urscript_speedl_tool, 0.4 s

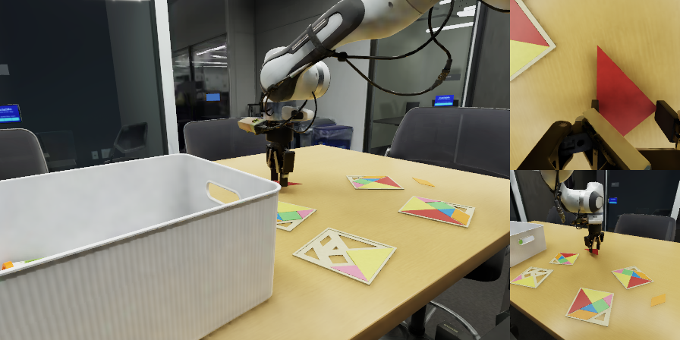R 62 247 810, -2 100 -2, -34 2 94, 59. Camera 273, 0 26 97, 100 2 0

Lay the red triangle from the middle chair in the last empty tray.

speedl(in_tool([0.016, -0.107, -0.022, -0.01, 0.01, -0.71]), a=5)
rq_move(201)
